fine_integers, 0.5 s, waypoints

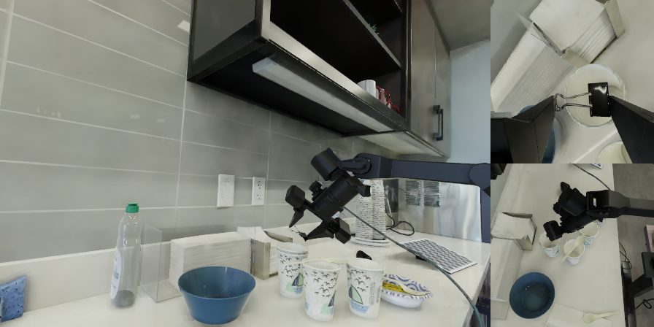R 536 12 173, 71 2 -71, -52 -66 -54, 50. Camera 151 564 295, 75 -66 8, -66 -75 6
53569,1249,17309,-23969,10785,-9789,4984

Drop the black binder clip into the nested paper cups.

55190,1354,16084,-24001,10693,-9805,4589
